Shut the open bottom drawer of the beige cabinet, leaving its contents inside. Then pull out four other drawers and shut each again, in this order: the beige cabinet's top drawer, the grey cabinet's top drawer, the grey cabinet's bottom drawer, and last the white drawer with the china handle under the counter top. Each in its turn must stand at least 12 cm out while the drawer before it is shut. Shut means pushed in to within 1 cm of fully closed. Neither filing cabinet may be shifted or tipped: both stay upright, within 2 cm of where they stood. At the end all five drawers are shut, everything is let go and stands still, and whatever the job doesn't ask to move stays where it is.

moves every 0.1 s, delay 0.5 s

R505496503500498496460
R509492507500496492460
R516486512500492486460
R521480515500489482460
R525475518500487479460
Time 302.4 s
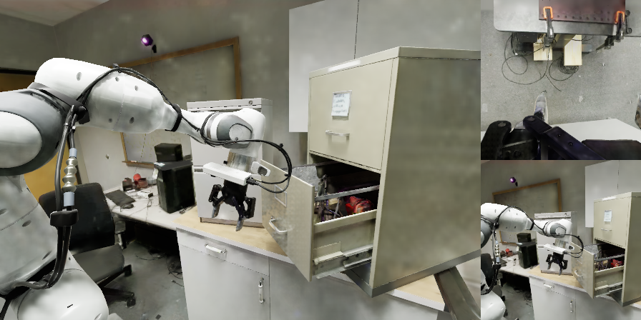C513 R484585395471594482417484554088e413502333

R526472519500487477460
R528472519500487477460
R528473519500487477468
R529474519500487477478
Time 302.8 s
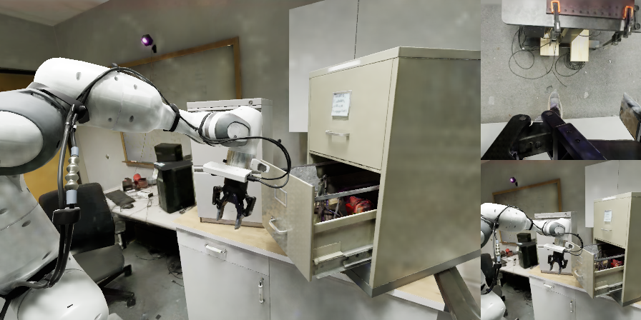C513 R488584398481596481413492549054e412502333

R530474519500487476488
R531475519501486476500
R530476519501486477500
R530479518501487477500
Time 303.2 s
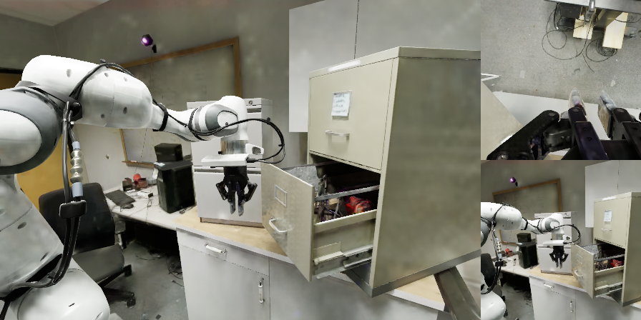C513 R496577404505598480408512537013e410502332

R531480518500487477500
R532483517500487478500
R532484517500488479500
R530488514501490482500
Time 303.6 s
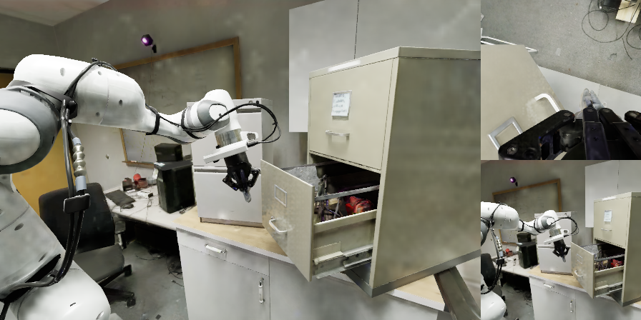C513 R506569411530594483409534525000e408502331

R529491512501492484500
R526495509501494488500
R524498507500496490500
R521500506500498494500
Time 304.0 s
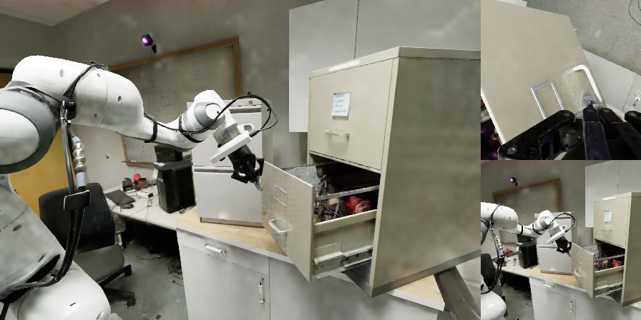C513 R517563418552584489416553512000e408502331

R519501505500499496500
R518500505
R519498505
R520496506
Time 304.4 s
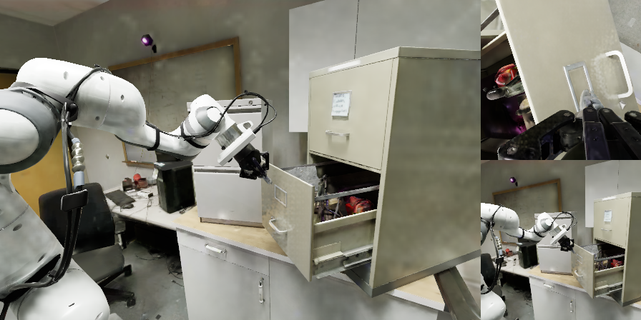C513 R524560421564577494423564506000e408502332

R520496506
R521496506500499496500
R521496506500499496500
R524496507500498495500
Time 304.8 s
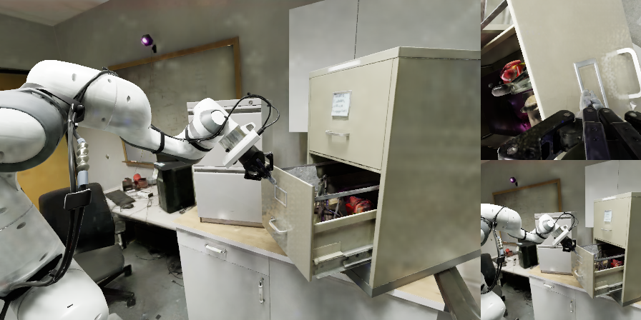C513 R528561422565576495424565506000e410502334

R529496508500498494500
R536496511500497493500
R542496513500497492500
R548496515501497491500
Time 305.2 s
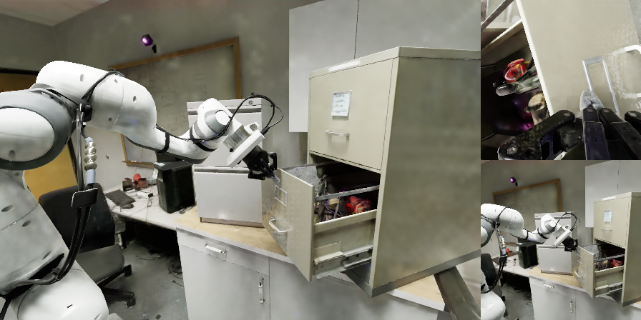C513 R530561423565575495425566506000e411502335

R552496516501497491500
R555496517501497490500
R558495518501497489500
R560495519501497489500
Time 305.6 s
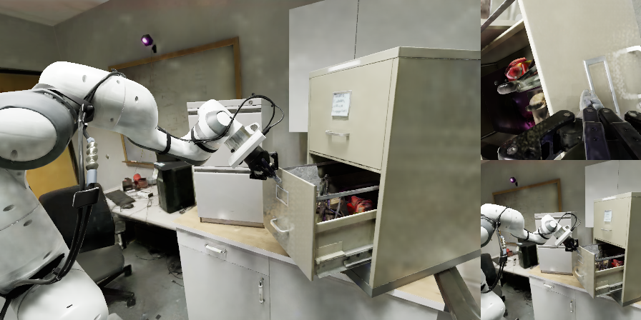C513 R533561424567574496426568504000e412502336

R562495520501496489500
R564495520501496488500
R564494521501496488500
R564494521501496488500
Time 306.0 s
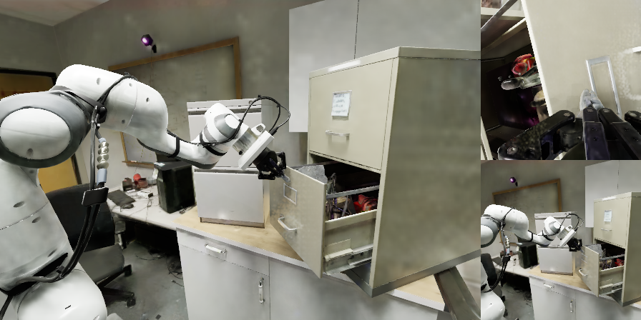C513 R542561426572569498431572502000e416502340

R564494521501497488500
R564494521501497488500
R564494521501496488500
R561493520501496489500
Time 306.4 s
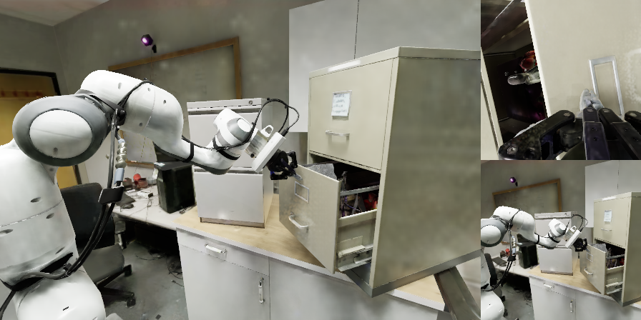C513 R554561430577563501437577499000e422504346

R558493520501497489500
R552493518500498492500
R548493517500499493500
R542493515500499495500
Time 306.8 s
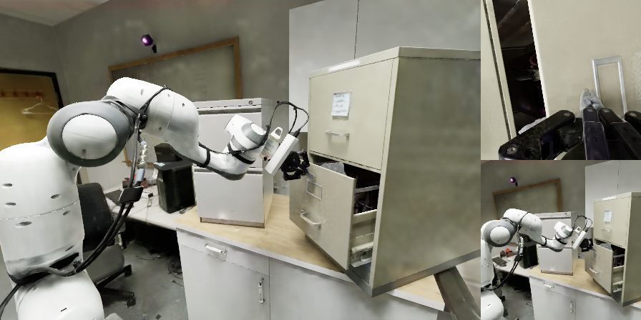C513 R566562434582557504443582497000e429507353

R538493513500499496500
R534493512501498497500
R531493511501498497500
R528493510501498497500
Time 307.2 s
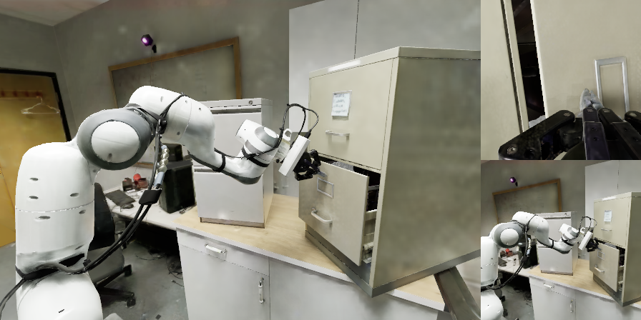C513 R577562437585552505448585496000e436510358

R526493510
R525493510
R525493509
R525493509
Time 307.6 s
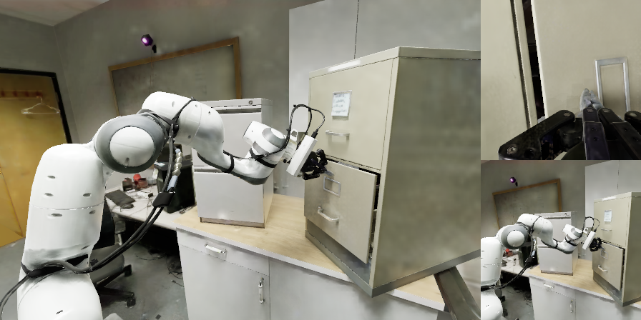C513 R583562439586551505449586496000e440513362

R524493509
R521493508
R521493508
R521493508
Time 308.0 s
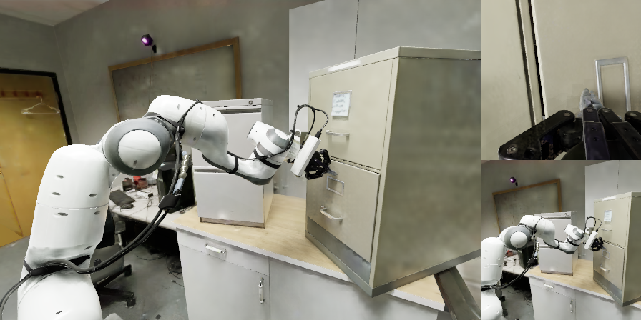C513 R586562440586551505450586496000e442515363

R521493508
R521493508
R521493508
R521493508
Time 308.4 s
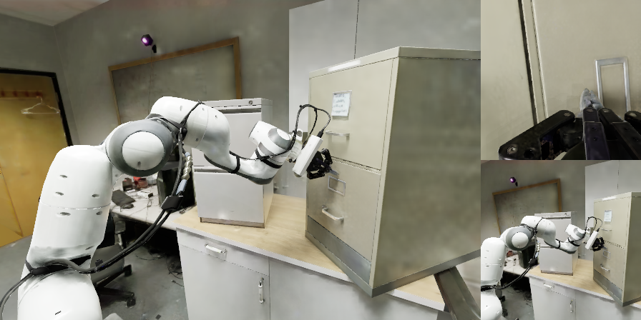C513 R587562441586551506449586496000e443516364

R521493508
R507490504
R493487499501499497500
R484486497501498497500
R469474492501498496540
R454466486501497497540
R451454485501497496540
R453445483501496496540
R465439486501495495531
R476438489500495495522
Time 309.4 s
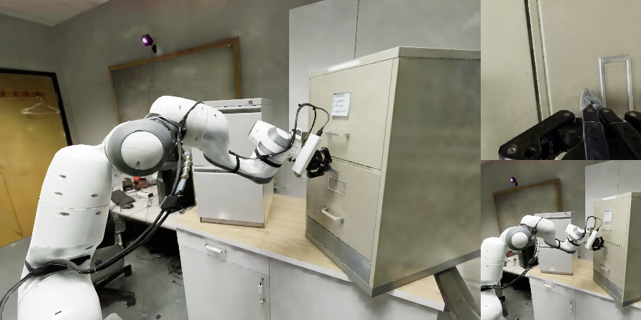C513 R586559441587549507451587496004e441514362

R488449494499495495513
R497461499499495496500
R509474505500495497500
R519482508500495498500
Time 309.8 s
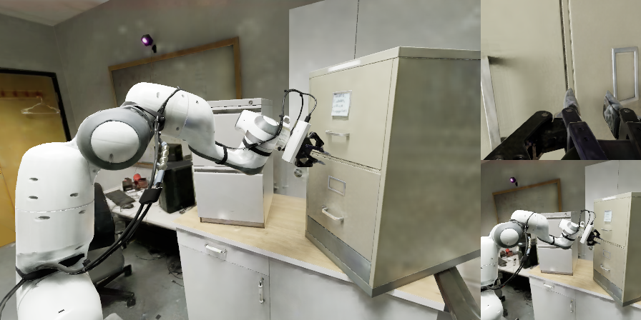C513 R575542440589544512456590496043e433509356

R526490509500496498500
R529496509500497498500
R529500510
R522500509
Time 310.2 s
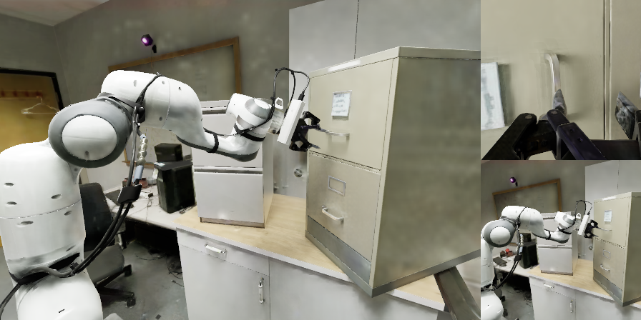C513 R573527438591539516462592494056e429506351

R518500508
R516499507
R515499506
R514499505
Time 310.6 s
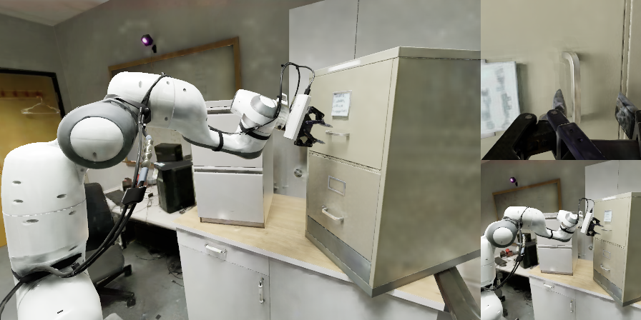C513 R578525439591537518463593493056e432508353

R514500505
R514500505
R512500504500499499460
R511500504500499499460
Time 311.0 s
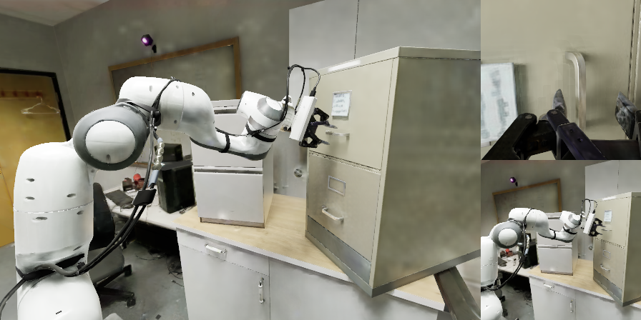C513 R582526441591537519463593493056e435510356

R509499503500499499460
R507498503500499500460
R506498502500499500469
R505498502500499500480
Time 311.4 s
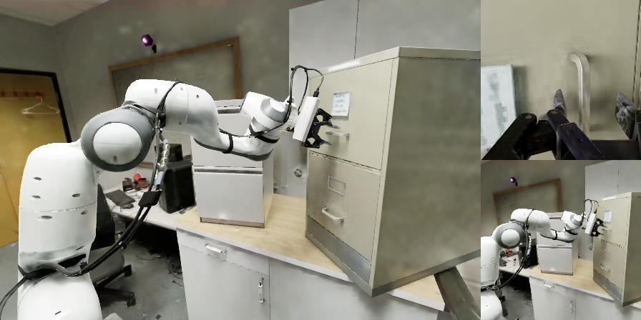C513 R585527442591537518464593493052e437511357

R503502502500499500489
R503502502500499500488
R503502502500499500488
R503502502
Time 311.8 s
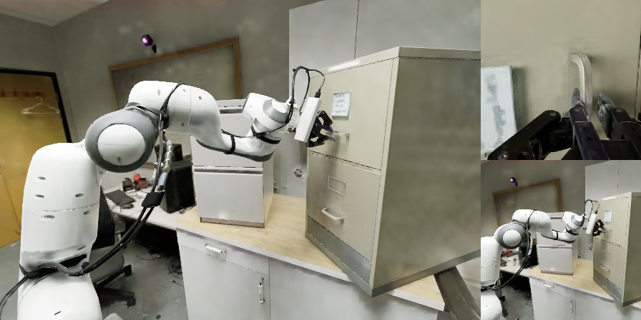C513 R586526442591536519464593493012e438511358

R496502500
R489502497
R482502495
R475502493
R466502490
R457503487
R449503484
R443503482
R438503481
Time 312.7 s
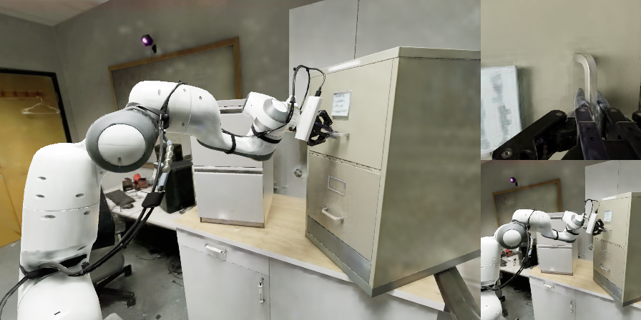C513 R586526442591536519465593493012e438511357

R435503479
R433503479
R434503479
R444503482
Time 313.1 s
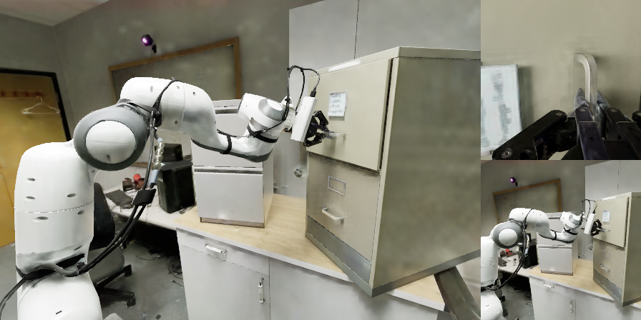C513 R580526440592535520466594492012e433508354

R447503483
R451503484
R455503485
R458503486
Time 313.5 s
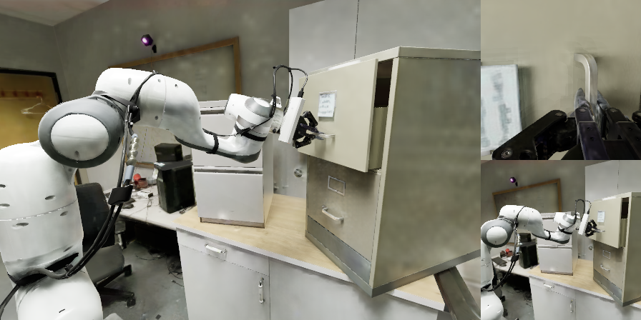C513 R569526436591535520466594492012e426505347

R461503487
R464502488
R467502489
R471502490
